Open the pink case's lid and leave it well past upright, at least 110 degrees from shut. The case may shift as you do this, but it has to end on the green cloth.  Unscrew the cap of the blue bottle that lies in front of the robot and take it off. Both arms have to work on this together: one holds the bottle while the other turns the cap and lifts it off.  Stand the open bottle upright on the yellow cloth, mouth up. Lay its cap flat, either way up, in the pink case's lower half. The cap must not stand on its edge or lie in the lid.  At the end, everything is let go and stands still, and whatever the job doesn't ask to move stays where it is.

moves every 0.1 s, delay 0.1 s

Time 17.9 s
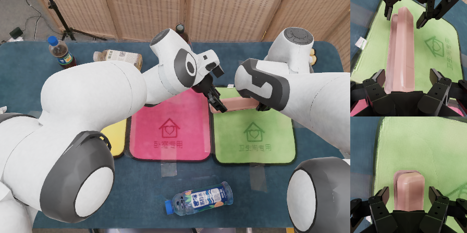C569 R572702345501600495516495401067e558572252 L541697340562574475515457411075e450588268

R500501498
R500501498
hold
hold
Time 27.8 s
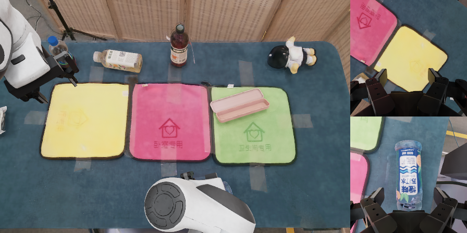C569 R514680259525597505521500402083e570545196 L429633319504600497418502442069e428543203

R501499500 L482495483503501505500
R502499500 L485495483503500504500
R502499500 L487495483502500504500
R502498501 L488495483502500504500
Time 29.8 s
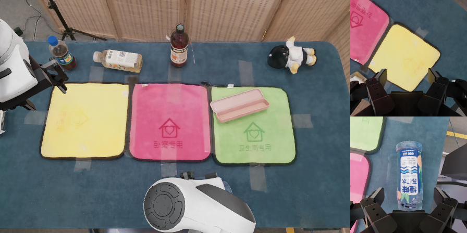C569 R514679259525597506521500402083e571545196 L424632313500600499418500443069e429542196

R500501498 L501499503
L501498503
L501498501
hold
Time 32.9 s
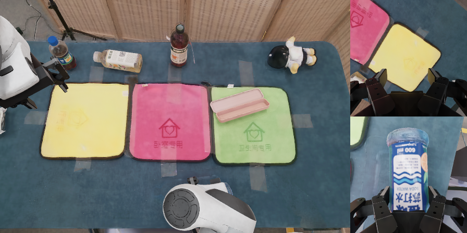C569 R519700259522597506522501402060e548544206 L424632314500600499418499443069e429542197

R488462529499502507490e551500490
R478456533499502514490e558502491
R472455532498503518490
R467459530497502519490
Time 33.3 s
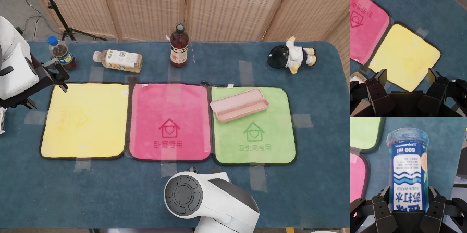C569 R517692265517598507520503402060e557544204 L424632314500600499418499443069e429542197

R464463529497502518490
R462467531497502517490
R471475526498501512490
R469477528499501511490
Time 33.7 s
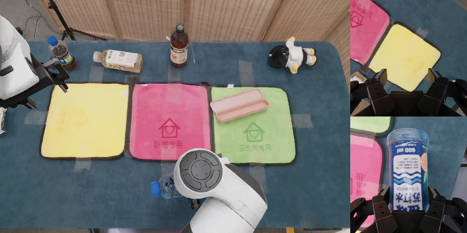C569 R507683271499600504517504402060e568545204 L424632314500600499418499443069e429542197

R466478530499502512490
R460476534500502515490
R468479532501502512490e499503514
R466480534501502512490e496503517
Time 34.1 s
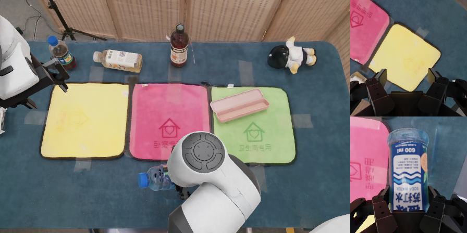C569 R498679276488599501515503401060e568546207 L424632314500600499418499443069e429542197

R463480535501502514490
R457478537501502516490
R465480533501501513490
R463479534501502513490
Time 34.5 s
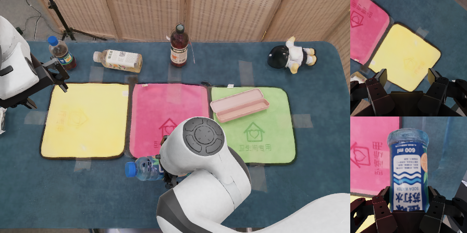C569 R489676282477597501512504401060e567547212 L424632314500600499418500443069e429542197

R460479536501502515490
R455477539502503518490
R463479534502502515490
R461479535502502516490
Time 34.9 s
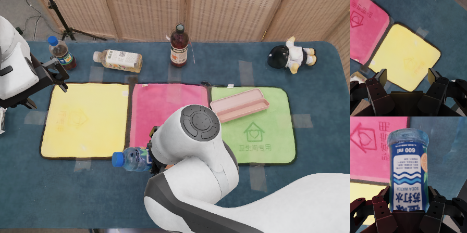C569 R480675287467595501510504401060e566550219 L424632314500600499418500443069e429542197

R458479537501502518490
R452478542502503520490
R461479537502503517490
R459479538501503519490
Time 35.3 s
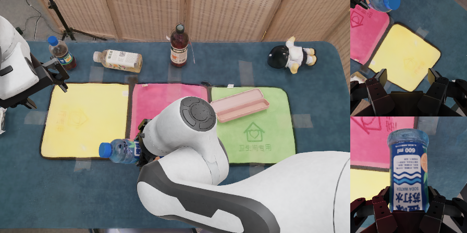C569 R470674292456590500508504400060e567554228 L424632314500600499418499443069e429542197

R457479540502503520490
R455478544502504521490
R451479546502505524490
R449479547502505526490
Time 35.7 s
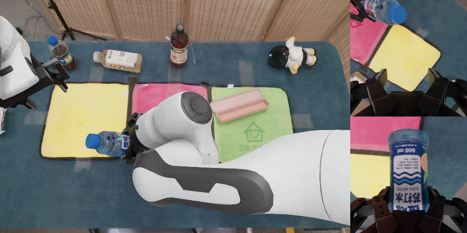C569 R460673297444583500505503400060e571562238 L424632314500600499418499443069e429542197

R457480544502505523490
R458482545502506525490
R458482547502506527490
R459483548502507530490
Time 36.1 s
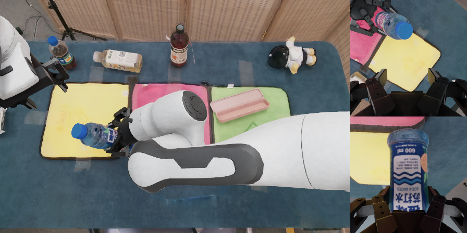C569 R448674302429570500502502400060e574576251 L424632314500600499418499443069e429542197

R460484548502508532490
R466486547502509533490
R472487546502509533490
R479495544503509530490
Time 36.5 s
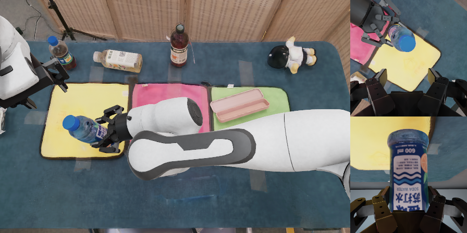C569 R437676306414551501499499400060e579599261 L424632314500600499418499443069e429542197

R484501544503509527490
R493500542504509520490
R501499540504508513490
R507494538505507508490 L505507501
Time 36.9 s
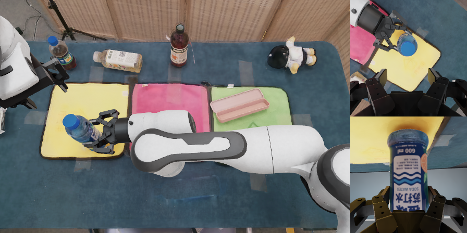C569 R429683308405531502496495400060e582627265 L424632314500600499418499443069e429542197

R511492535506506504490 L510515503
R513494533507505502490 L515522504
R513498532507505501490 L518526507
R513497532506505500490e503499499 L515521508
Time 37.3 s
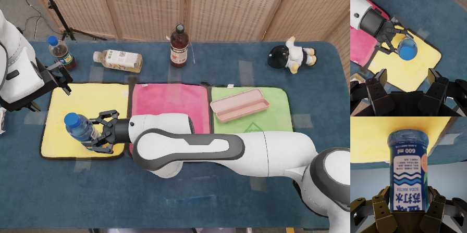C569 R428684309404527504495494400060e582635264 L426635313500600499418499443069e429542197

R513500532506505500490e502500499 L514521510
R513502533506505500490 L512520512
R513503533506505500490 L512521513
R513503533505505500490 L510518512
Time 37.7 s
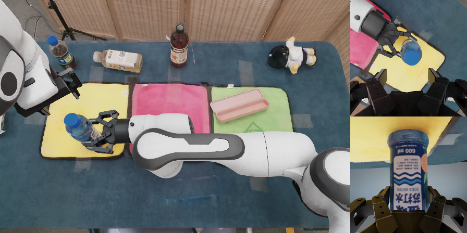C569 R428684309404526504495495400060e582635264 L430639313499600499418499443069e429542198

R514504533505506500490 L510517512
R514505533504506500490 L509515512
R514506533504506500490 L509515512
R514507533504506500490 L509515512
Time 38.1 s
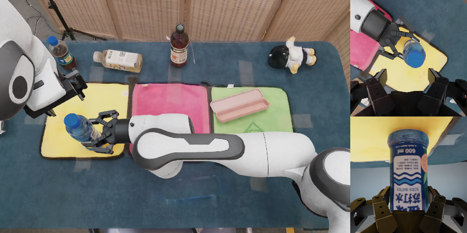C569 R428684309404526504495496400060e582636264 L431643314499600499418499443069e429542200

R514508533505505500490 L510515512
R513509533505505499490e500500500 L510515511
R513509533505505499490e500499500 L508513511
R513509532504505499490 L506511510
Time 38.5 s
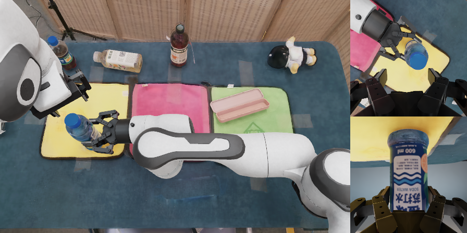C569 R428684309403525504495496400060e582636264 L433645314499600499418499443069e429542201

R513509532504505498490 L505509510
R513509532504505498490 L504508510
R513509532504505498490 L504507510
R513509532505505498490 L504507510
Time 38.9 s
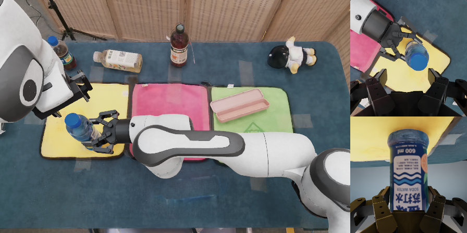C569 R428684309403525504495496400060e582636264 L433645314499600499417499444069e429543202

R513509532505505498490 L504507509
R513509532505505498490 L504505507
R513509532504505498490 L503501506
R513509532504505498490 L501498505
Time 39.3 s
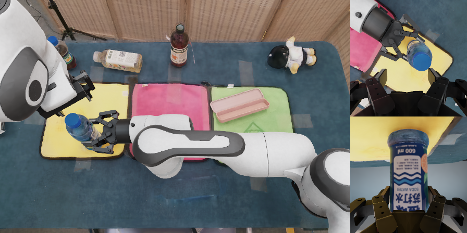C569 R428684309403525504495496400060e582636264 L434648316500600499417499444069e429543204

R513509532504505498490 L501496503
R513508532504505498490 L500497500
R513508532504505498490 L500498498
R513508532504505498490 L500499497
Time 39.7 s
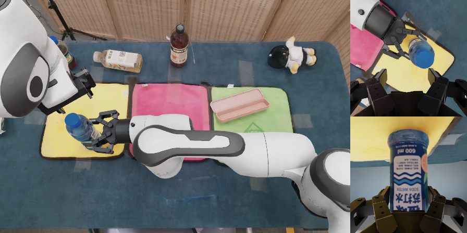C569 R428684309403525504495496400060e582636264 L434647317500600500417500444069e429543205

R513508532504505498490 L500499497
R513508532504505498490 L500499497
R513508532504505498490 L500499497
R513508532504505498490 L500499498
R513508532505505498490
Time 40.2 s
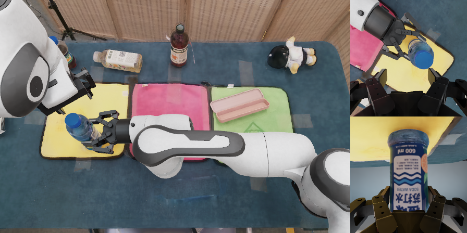C569 R428684309403525504495496400060e582636264 L434647317500600499417499444069e429543205

R513508532505505498490
R513508532504505498490
R513508532504505498490
R513508532504505498490
R513508532504505498490
R513508532504505498490
R509507521503503499490 L496500493
R506505513502502499490 L493501488
R503504506501501500490 L491502484
R501503501500500500490 L490502482
R500503500 L492502484
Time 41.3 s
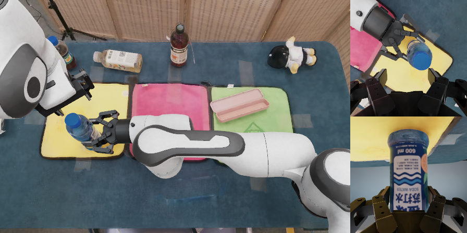C569 R428684309403525504495495400060e582636264 L433648316500600498418499442069e429543204

R501503502 L492502483
R503503506502501498490 L492503484
R505503509503502498490 L492503484
R506503511504502497490 L492503485
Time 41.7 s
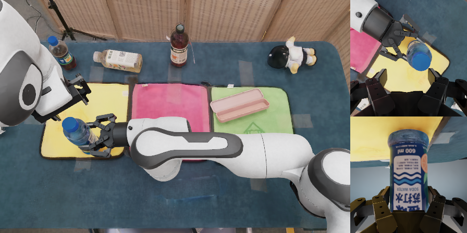C569 R426684306403524502497494400060e582637264 L432648312500600498419499442069e429542201

R507503511505502497490 L492503486502503500500
R507503512505503497490 L492503486502503500500
R507503512505503496490 L492503487502503500500
R507503513504503496490e498485503 L493503490502503500500
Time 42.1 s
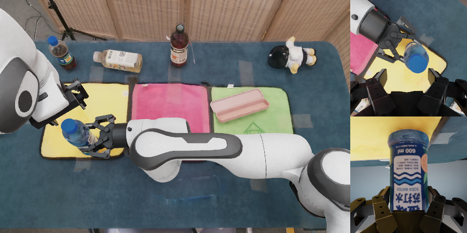C569 R426684305403524502497496400060e581637264 L430648309500600497419498442069e429542199

R507503513504503497490 L494502493502503500500
R508503514503502497490 L496502495502503500500
R508503515503502497490 L496502496502502500500
R508503515503502497490 L496502497502502500500
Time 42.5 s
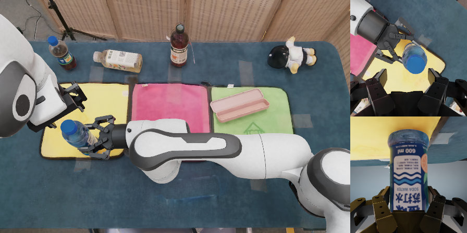C569 R426684305403524502497496400060e581637264 L430648308500600497419498442069e429542197

R508503515503502496490 L496502497502502500500
R508503515503502496490 L497502497502502500500
R508503515503502497490 L498501497
R508503515503502497490
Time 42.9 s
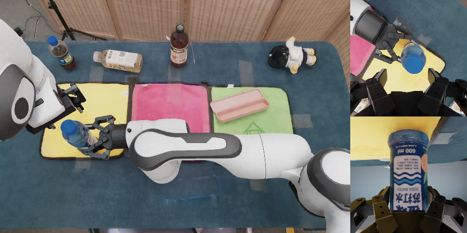C569 R426684305403524502497496400060e581637264 L429649307500600498418499443069e429542196

R508503515503502497490
R508503515503502497490
R508503515503502497490
R508503515503502497490 L501500502
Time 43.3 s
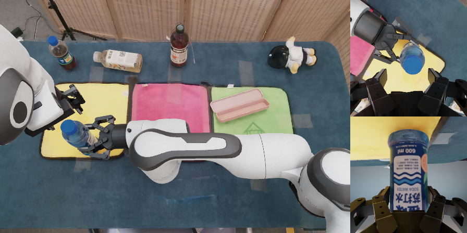C569 R426684305403524502497497400060e581637264 L429649307500600499418500443069e429543195

R508503515503502497490
R508503515503502497490
R508503515503502497490
R508503515503502497490
R508503515503502497490
R508503515503502497490
R508503515503502497490
R508503515503502496490
R508503515503502496490
R508503515503502496490
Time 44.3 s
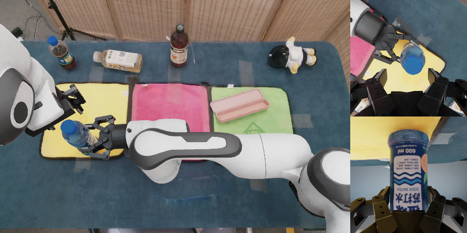C569 R426684304403524502497497400060e581637264 L429649307500600500418500443069e429543195

R508503515503502496490
R508503515503502496490
R508503515503502496490
R508503515503502496490
R508503515503502496490
R508503515503502496490 L498508495500500500493
R508503515503502496490 L497515490500500500493
R508503515503502496490 L496523489500500500492
R508503515503502496490 L497530490
R508503515503502496490 L498527492500501500493
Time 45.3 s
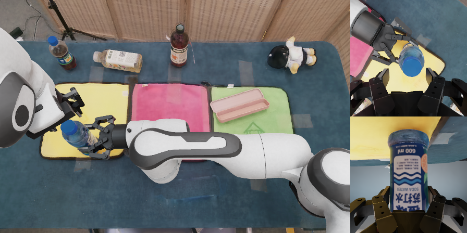C569 R426684304403524502497497400060e581637264 L428651306500600499418499443061e429543195

R508503515503503496490 L499522495500501500495
R508503515503503496490 L499514497500501500490
R508503515503503496490 L499508498501501500495
R508503515503502496490 L499504498501501500495
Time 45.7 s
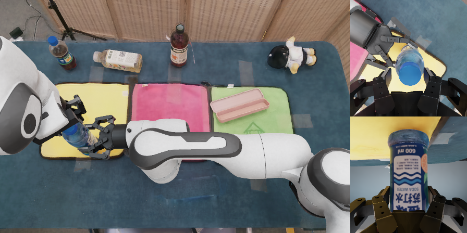C569 R426684304403524502497497400060e581637264 L428657304500600498418499443052e429542197

R508503515503502496490 L499503498
R508503515503502496490 L499503498
R508503515503502496490 L499503498
R508503515503502496490 L499503497
R508503515503502496490 L499502497
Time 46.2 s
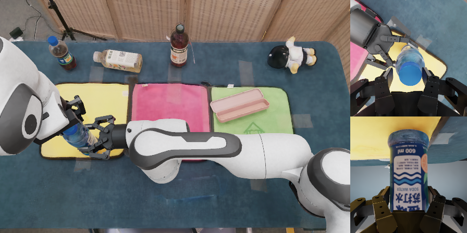C569 R426684304403524502497497400060e581637264 L428658305500600499418499443049e429542198

R508503515503502496490 L499501498
R508503515503503496490
R508503515503502496490 L499498499500500500460
R508503515503503496490 L499498499500500500460
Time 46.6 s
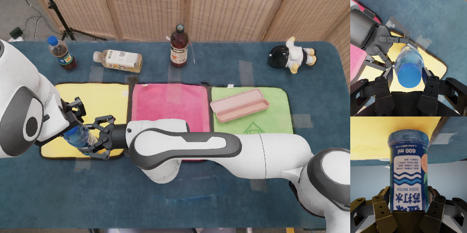C569 R426684304403524502497497400060e581637264 L428659304500600499417499444048e429542198

R508503515503503496490 L500498499500500500460
R508503514503502496490 L501498500500500500463
R508502514503502496490 L501498500500500500463
R508502514503502496490 L501498500500500500463
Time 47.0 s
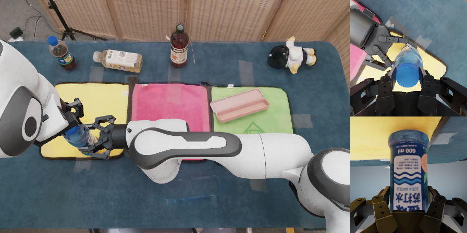C569 R426684305403524502497496400060e581637264 L428659304500600499418500443037e429542198

R508502514503502496490 L501498500
R508502514503502496490 L501498500
R508502514503502497490 L501498500
R508502514503502497490 L501498500
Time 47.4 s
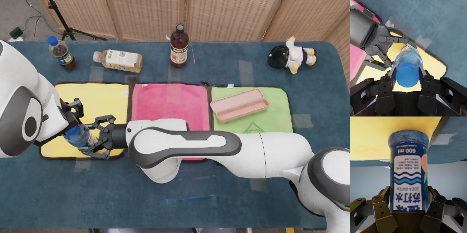C569 R426684305403525502497497400060e581636264 L428659304500600499418500443037e429542198

R507503514503502498490 L501498500500476500490
R507503513502502498490 L500498499500453500490
R506503512501503499490 L500499499500433501490
R505503511 L499499498500424501490
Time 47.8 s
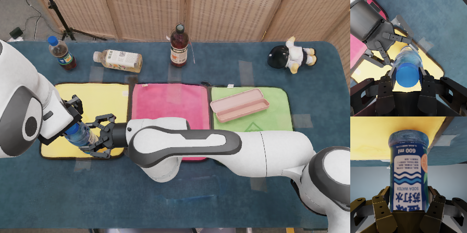C569 R427684306404526503497499400059e581634265 L428658305501600500434500425037e429542198

R505503510 L498499498499420500490
R504503510 L498499497499419500490
R504503510 L497499496499421500490
R504503510 L497499496499442500490
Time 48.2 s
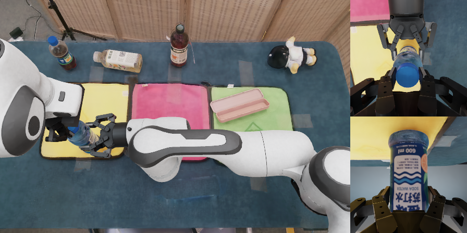C569 R427684306404526503497500400059e581634265 L428658306501600500506500400037e431543198

R504503510 L497499495499441500490
R504503510 L497500495499435500490
R504503510 L497501494498426500490
R504503510 L498501494498422500490
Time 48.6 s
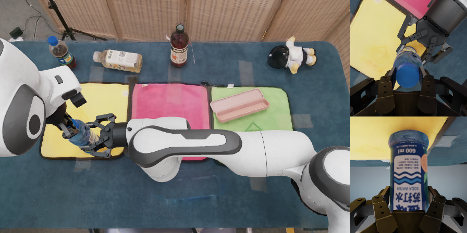C569 R427684306404527503497499400059e581634265 L428657306501600502565501424037e433543197

R504502509 L498504493498420499490
R504502509 L498505493498419499490
R504502509 L499505492498419499490
R504502509 L499499492497442499490
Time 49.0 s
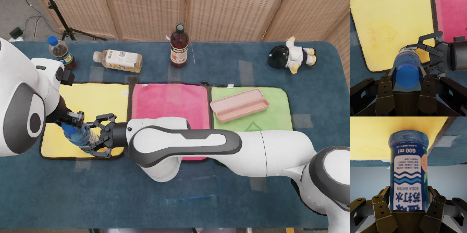C569 R427684306404527503497499400059e581634265 L427657306500600503600500494037e435543197

R504502509 L500493492497465499490
R504502509 L500484492497483499490
R504502509 L500475492497491500490
R504502509 L500479492498495501490
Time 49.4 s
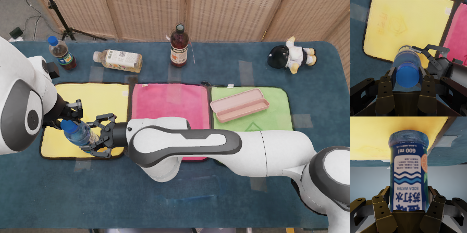C569 R427684306404527503497500400059e581634265 L427654306501600502596499529037e437543196

R504502509 L500485494499496501490
R504502508 L500493496499496500490
R503502507 L500498497499496500490
R503502507 L500500497499496500490
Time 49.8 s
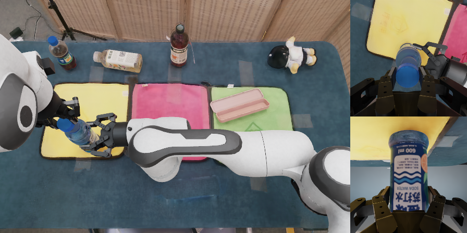C569 R427684306404527504496500400059e581634265 L427650305500600501595499530037e438543193

R503502507 L500501498499496500490
R503502506 L500500498
R503502506
R503502506
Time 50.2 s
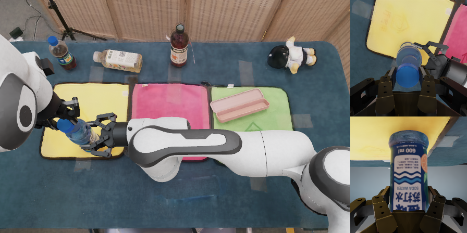C569 R427684307404527504496500400059e581634265 L427650304500600501594499533037e438543193

R503502506
R503502506
R503502506
R503502505
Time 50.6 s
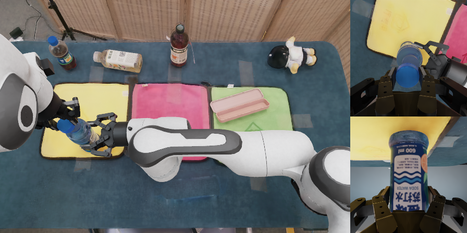C569 R427684307404527504495500400059e581634265 L427650304500600500594500534037e439543193

R503502505
R502502505
R502502505
R502502505
R501501503499501500514
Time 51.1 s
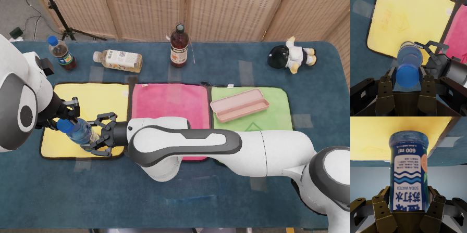C569 R427684307404527505495500400059e581634265 L427650304500600501594500534037e439544193

R501500501499501500513
R501499500499501500526
R500498499499500500520
R507494496499499501513
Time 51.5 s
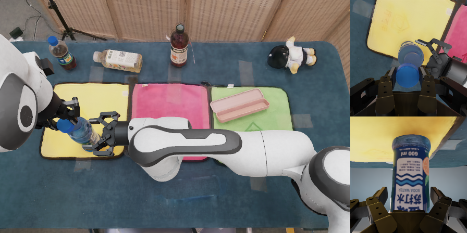C569 R428686308404528506493500400078e581633265 L427650304500600501594500534037e439544193

R516491493
R530488491498498502500 L513499505
R541485488498498502500 L526496509499501499490
R545483484498497503500 L534495511
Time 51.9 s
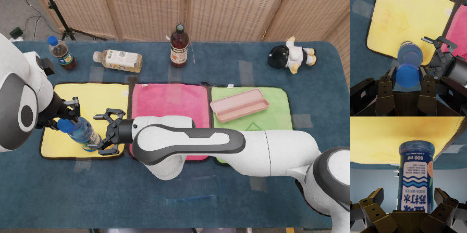C569 R433686311405529508492501400085e584632263 L428650304500600501594500534037e439544193

R548481480498496498500 L539496514498500499490
R547480477498496494500 L541499516
R547480475497496489500 L543502517497500498490
R531483475497496491500 L532506515497500498490
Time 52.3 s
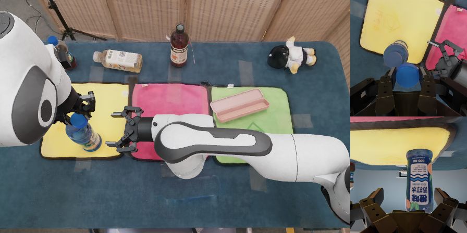C569 R447684312406532510490502401085e595626258 L438646307499600501594501534037e440544193

R532483475496496490500 L532508516497501498490
R533483476496496490500 L533509517497501498490
R539483478495496489500 L537509518497501498490
R532485478495496492500 L530509515497500498490
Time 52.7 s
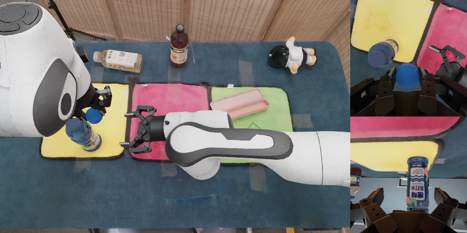C569 R459681311410542510490503400085e599610254 L447646309500600500594500534037e440543197

R535485476495497492500 L532509516497500499490
R536486474495497492500 L533510517497501500490
R540485472495498491500 L537510518497501500490
R529487473495497494500 L528510516
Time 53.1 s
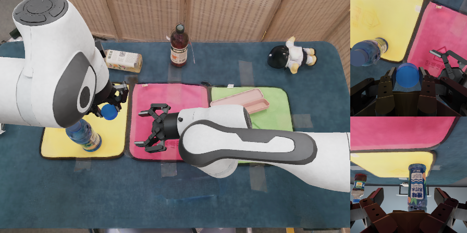C569 R470679310414551509491503400085e602597247 L457646312502600499594498534037e439543201

R531488473495498493500 L528511517498501501490
R533488472495498492500e505458463 L529512518498501501490
R537487472495498492500 L533513520498501501490
R542487471495497491500 L538514521498502501490
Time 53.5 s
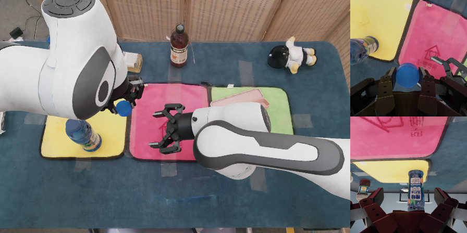C569 R482676309419557509490502401085e604586238 L466647315503600498594498535037e437544207

R545488471496498490500 L541515522497502501490
R546489470495498490500 L541516522497502501490
R531492472496498493500 L529515519
R530493472496498493500 L529516519
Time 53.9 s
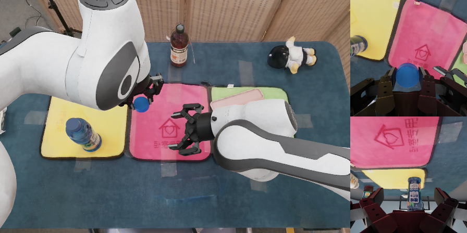C569 R496673306424565509490502401085e606575226 L477648318503600496594498534037e435545215

R530493473496498493500 L530517519
R535492473496498492500 L535518520
R526493476496498494500 L529516516
R530494476496498493500 L531518517
